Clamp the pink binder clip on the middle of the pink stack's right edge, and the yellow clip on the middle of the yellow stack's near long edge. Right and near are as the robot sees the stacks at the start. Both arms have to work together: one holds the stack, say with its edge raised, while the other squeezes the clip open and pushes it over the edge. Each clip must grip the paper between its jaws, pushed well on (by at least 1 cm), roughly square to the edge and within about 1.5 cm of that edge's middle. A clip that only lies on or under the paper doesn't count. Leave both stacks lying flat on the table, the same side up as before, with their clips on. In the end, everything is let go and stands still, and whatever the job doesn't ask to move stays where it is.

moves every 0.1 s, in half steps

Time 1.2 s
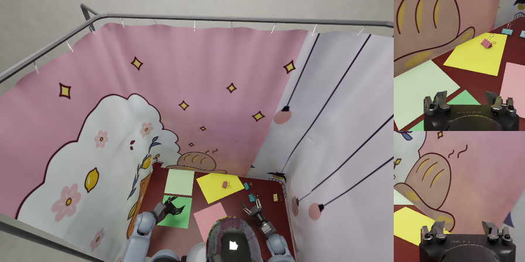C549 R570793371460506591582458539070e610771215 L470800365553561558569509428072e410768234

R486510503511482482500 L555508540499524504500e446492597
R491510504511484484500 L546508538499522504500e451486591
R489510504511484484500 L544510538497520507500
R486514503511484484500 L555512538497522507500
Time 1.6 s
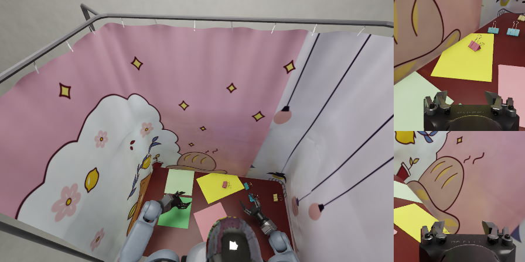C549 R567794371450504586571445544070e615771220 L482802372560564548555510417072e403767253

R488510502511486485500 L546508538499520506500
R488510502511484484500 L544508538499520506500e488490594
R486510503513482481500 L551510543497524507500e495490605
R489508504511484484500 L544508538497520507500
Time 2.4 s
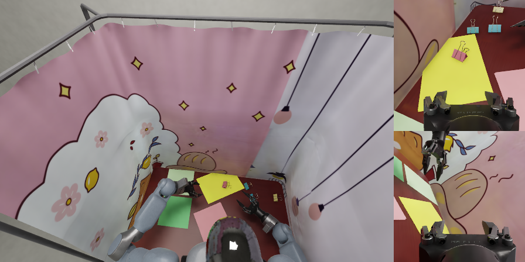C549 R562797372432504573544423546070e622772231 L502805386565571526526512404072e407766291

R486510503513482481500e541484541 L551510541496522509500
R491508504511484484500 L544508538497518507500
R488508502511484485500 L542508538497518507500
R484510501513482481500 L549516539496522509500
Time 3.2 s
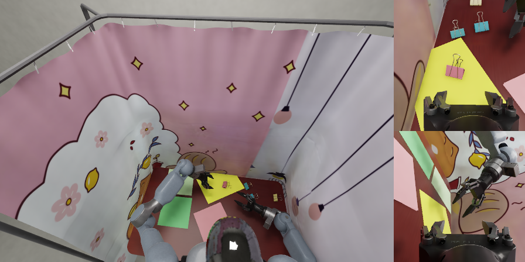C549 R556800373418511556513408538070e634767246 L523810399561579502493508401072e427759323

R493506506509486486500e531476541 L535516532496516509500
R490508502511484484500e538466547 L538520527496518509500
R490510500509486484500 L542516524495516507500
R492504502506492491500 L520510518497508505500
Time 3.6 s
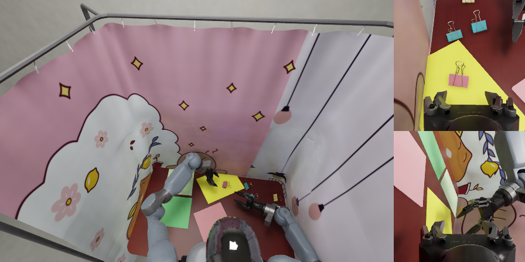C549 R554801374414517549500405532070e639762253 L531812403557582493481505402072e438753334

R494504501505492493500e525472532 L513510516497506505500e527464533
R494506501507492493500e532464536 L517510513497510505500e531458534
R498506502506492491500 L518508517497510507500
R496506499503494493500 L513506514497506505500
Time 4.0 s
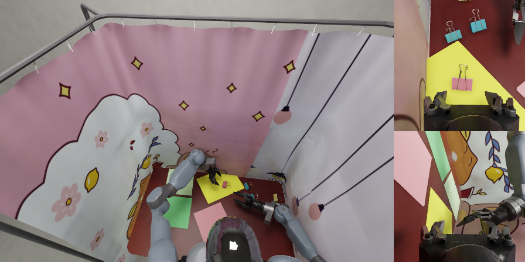C549 R553801374413519545494404527070e643758258 L535814406554584488474502403072e445747340

R498504500503494495500 L510506510499504504500
R498504500503496495500e522468526 L507506507e516474517
R500502502503496495500e526460529 L509504506498504502500e514470518
R500504498501496496500 L504504509499506504500
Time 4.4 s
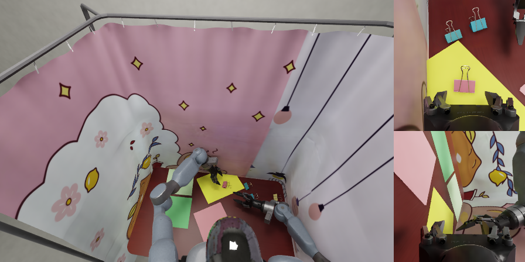C549 R553802374412520543490404525070e645754262 L537815407552584486472501404072e448744343

R496502501501496496500 L506502509
R498504500e512478518 L505504505498502500500
Re511478516 Le508484509
Le501484506
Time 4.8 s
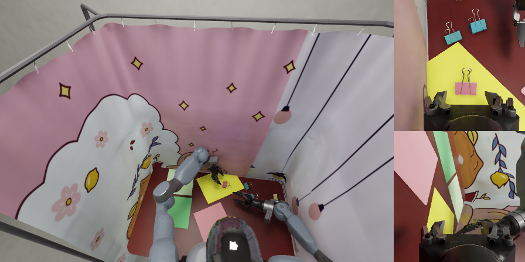C549 R552802374412522542488404524070e647751265 L539815407551584483470500405072e452741344

L496500503
hold
hold
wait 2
L513520493
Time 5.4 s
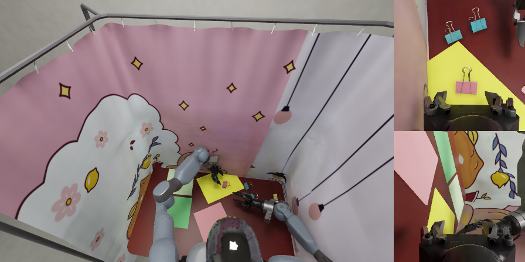C549 R552802374412522542488404525070e647751265 L538816408551585484470500405072e452741345

L524542487
L531552480
L527550484
L521538492
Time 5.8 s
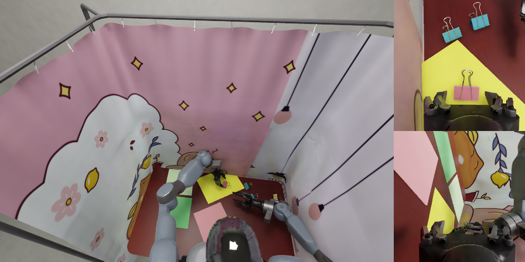C549 R552802374412522542488404525070e647751265 L543823405551584484470500405072e456744344

L515530493e515498503
L507518496e507492505
L502510500
L502500502502500502465
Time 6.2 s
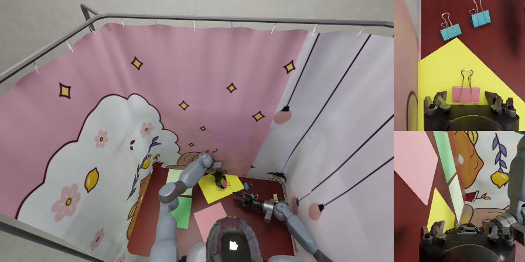C549 R552802374412522542488404525070e647751265 L545828404551585484470500405072e458744344

L502500500500500500465
L504498499500502500474
L502500500500500500488
L502500500500500500488
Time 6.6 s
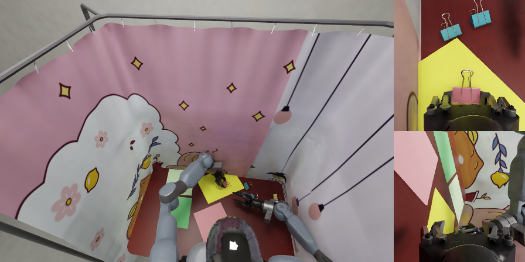C549 R552802374412522542488404525070e647751265 L545828404551585484470500405049e457743344

L502500500500500500488
L500476498
L499454496500502502490
L492434471496506509490
L489428445493506516490
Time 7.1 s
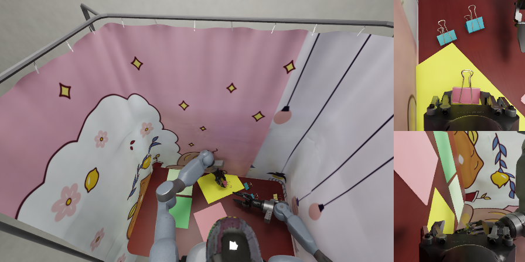C549 R552802374412522542488404525070e647751265 L543819400546587481469495405049e454740345

L487446433493508516490
L488464433495508513490e465458507
L486476442496506511490e471458506
L487484466500506508490
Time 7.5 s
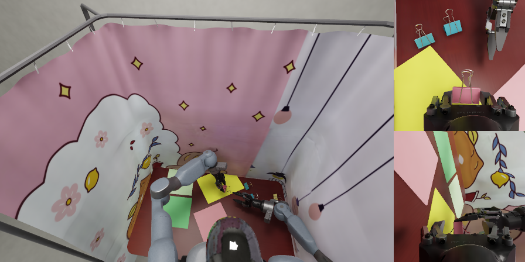C549 R552802374412522542488404525070e647751265 L540812389537590476466489407049e447732346

L494486471497504505490
L492488469495502507490
L492486473497502507490e489464506
L496488478e491458508
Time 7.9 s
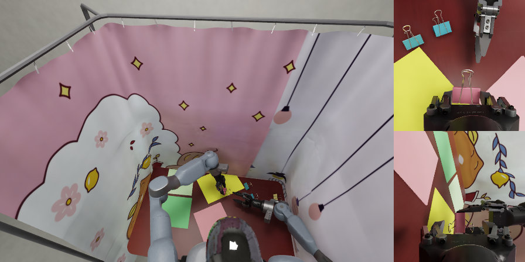C549 R552802374412522542488404525070e647751265 L540809383533590473465485407049e446729347

L491492486501502504490
L491496486499502504490
L497494486
L498494488498502502490e501468506
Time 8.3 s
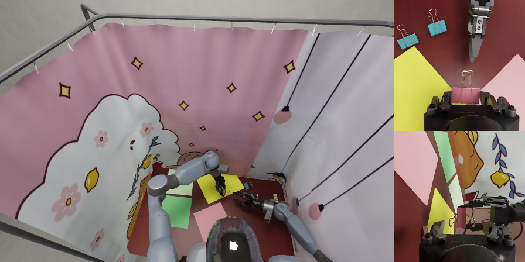C549 R552802374412522542488404525070e647751265 L538808380531591472465483408049e444725348

L496494489e502460508
L493496493501502506490
L496496493
L499498496
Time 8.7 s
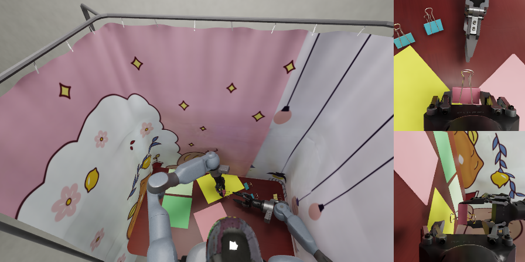C549 R552802374412522542488404525070e647751265 L538808379529591471464482408049e444720348

Le500488502
hold
hold
hold
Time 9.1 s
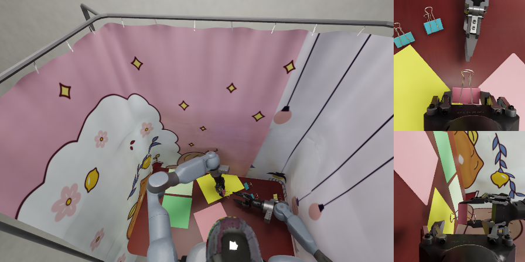C549 R552802374412522542488404525070e647751265 L537808379529591471465482408049e445719349

hold
hold
hold
hold
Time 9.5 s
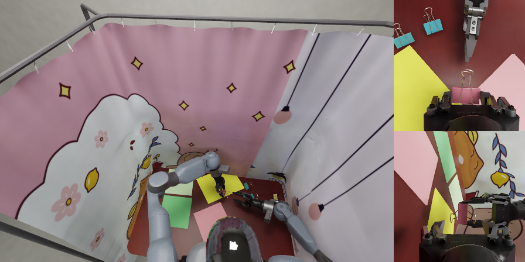C549 R552802374412522542488404525070e647751265 L537807378529591471464482408049e445719349

hold
R479504508502502502500
R460510516503504505500
R454510513501502506500
R462510514e493508526 Le503478504
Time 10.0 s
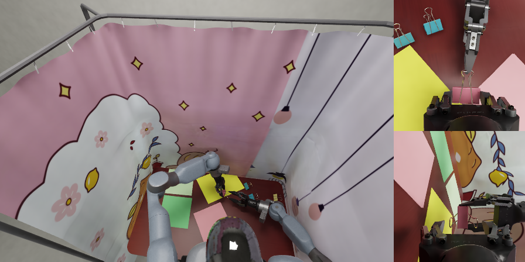C549 R545804377412519544491403524070e644756266 L538807378529591471464482408049e445718349

R478504513500502500476e503492526 Le505472503
R491502504500500500476 L496500503
R498500498500500500483
R496500499500498500494
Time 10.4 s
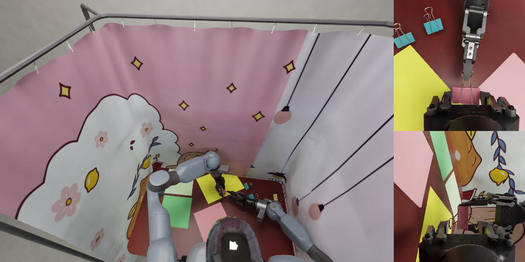C549 R544804378412519544491403524052e644755269 L537807379528592472464483408049e445715349

R498500498500498500494 L500500498500498498523
R498500498500500500494 L500498500500500498523
R496500499500500500505e509484513 L498496500500500500518e507474503
R496498499e511480516 L497492505500500502506e507468503
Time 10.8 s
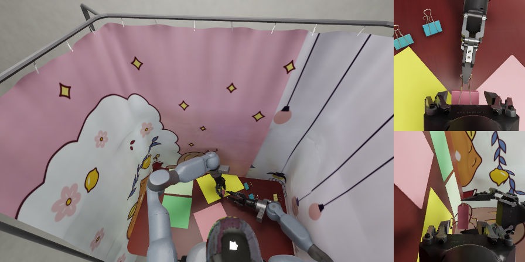C549 R543805378412519544491403524050e645754270 L538807378530591471464482408070e445714349

R518496488502494498490 L487472515
R537492480504490497490 L485454517
R541500480506480491465 L482452512508508498500
R531504482508472488467e517456544 L482458500514520497500
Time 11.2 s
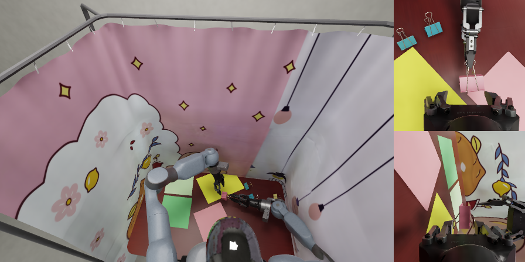C549 R548803373408521533485403519034e647748273 L534799380528592473460485410070e444707349

R527502484508470488475e524416581 L491494477516528497500e487464495
R530512478507468484484 L502524467516530499500e495480497
R532514477507468484486 L502542459516532501500
R532514477507468484486 L506542460516532499500
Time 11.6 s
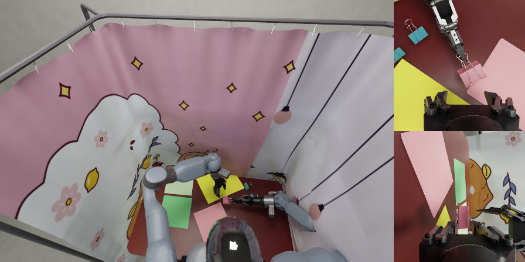C549 R550804368405526514475404510028e650733289 L534802376524595479443496418070e442703349

R532514477509468484486 L506544458516532499460
R530512476509468486490 L504544460516532499460
R528514476507470486490 L506542460514532499463
R528514476507470486490 L505544464514530499482
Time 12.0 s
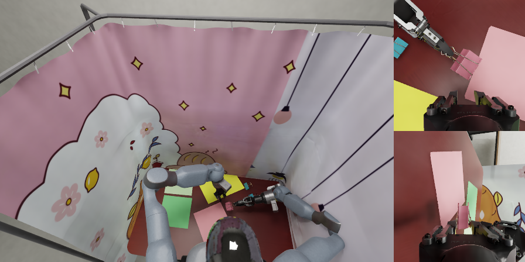C549 R554807362407535492465406497028e647722302 L535811369520597486426506433032e443704349

R520508488505484493490 L503526475508518498493e496518499
R519504492505488495490 L502524479506516499500e494520499
R521508482505482493490e482466534 L505528485510518498500
R518504486505482493490e478458541 L504530481508518498500
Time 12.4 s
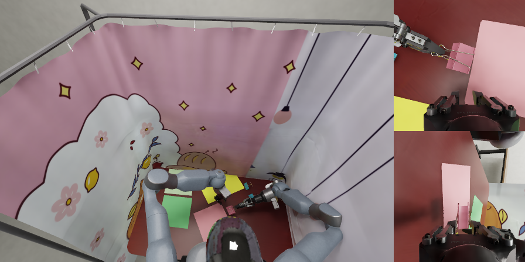C549 R556809357412541478461409486028e643718309 L536817365519598491416511447026e443707349

R517504494503490493490 L501520484504512499500
R516502499 L500516492504508499500
R512502500 L501516496506510499500
R512500500e488468521 L499518494504510499500
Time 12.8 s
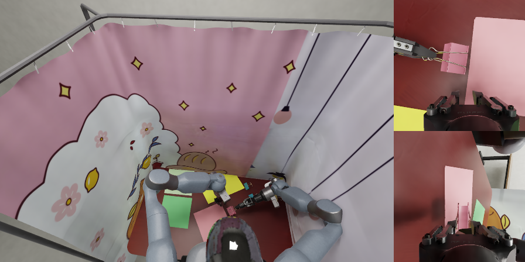C549 R556809357413543476460410484028e642715312 L536820364518598494412514454026e443708349

R512500500e483462526 L499514494504508499500
R515500501 L499514496504508499500e496516499
R509498502 L501514496504508499500e496518499
R504498501 L501514494502506498500
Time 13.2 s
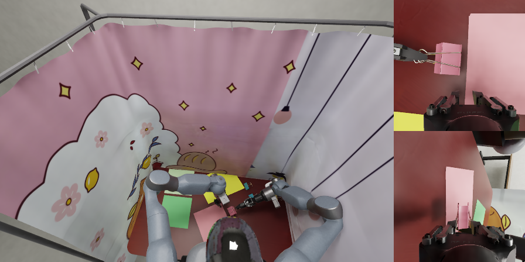C549 R557809357413543476459410484028e640711315 L537823364518598496410515460026e443710349

Re481470526 L501508496
Re481472526 L500504498
R504502499
hold
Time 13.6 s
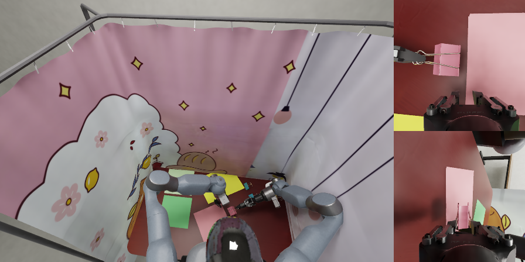C549 R558809357413543476459410484028e638709317 L537824364519598496409516460026e443711349

hold
hold
hold
hold
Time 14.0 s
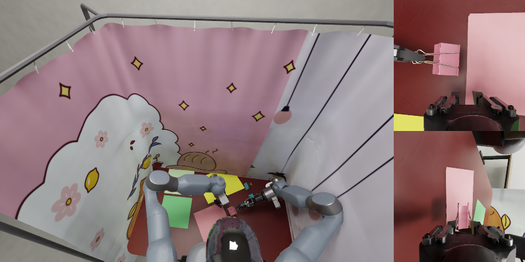C549 R558809357413543476459410485028e638708317 L537824364519598496410516460026e443711349

hold
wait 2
L498504500
L498510498
L498510498
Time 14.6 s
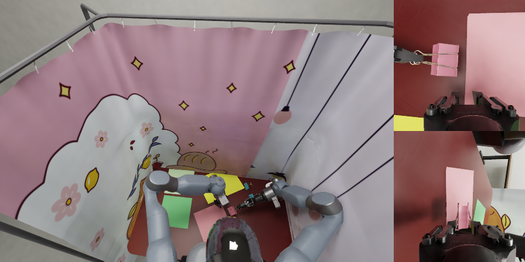C549 R558809357413543476459410485028e638708318 L536825363519598496410516460026e443711349

L498510500
L498510502
L498512502
L500510502
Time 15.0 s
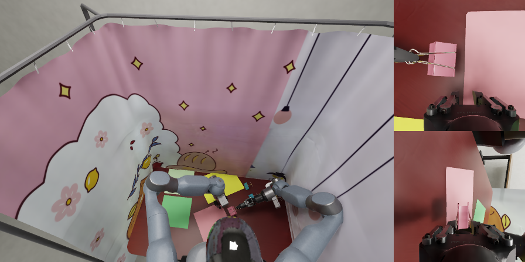C549 R558809357413543476459410485028e638708318 L536827363519598496410516460026e443712349

L500510502
L502510500e500518498
L500512500e498520498
L500500500
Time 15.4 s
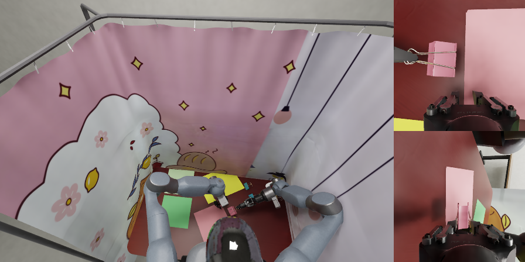C549 R558809357413543476459410485028e638708318 L536828363519598496409516461026e443715349

L500500500
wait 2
L500498500
L500496500
L500498500500500500474
L500498500500500500474
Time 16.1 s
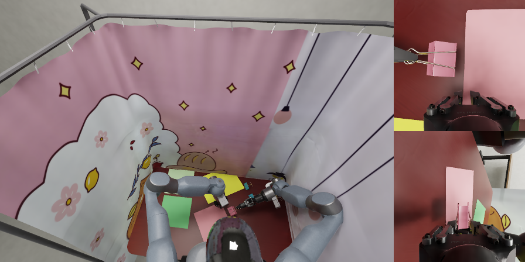C549 R558809357413543476459410485027e638708318 L536828363519598496410516460012e443715349

L500498502500500500484
L500498502500500500492
L500498502502500500492
L500498500500500500492
L495474497507500484492
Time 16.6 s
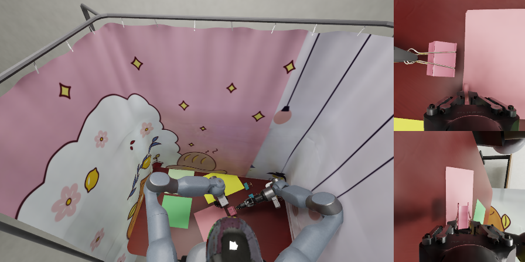C549 R558809357413543476459410485027e638708318 L536827363521598497410518460009e440714347

L491452498512500471492
L485436489514502467492
L490430482515504464492
L495458485508502478492e433506461
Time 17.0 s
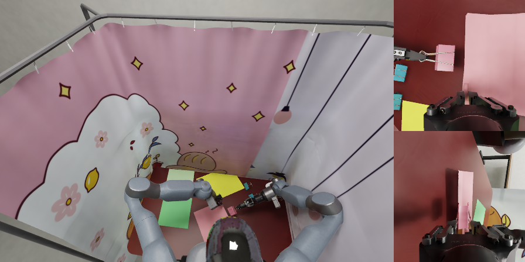C549 R558809357413543476459410485027e638708318 L533816364542590506417541463009e422712340

L501488485e479512486
L507498493
hold
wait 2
R493512495497496507490
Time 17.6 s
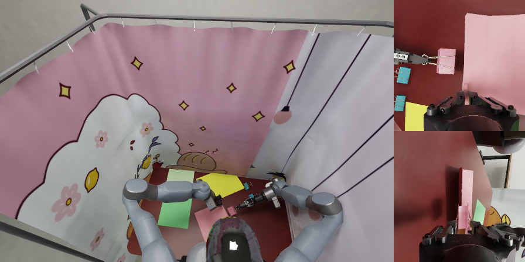C549 R557809357413542476461409484027e637709318 L534815362544590506417543464009e419713338

R486524493495494515490
R483534487495496513490
R482530489496498509490
R474518491497498507490e476516521
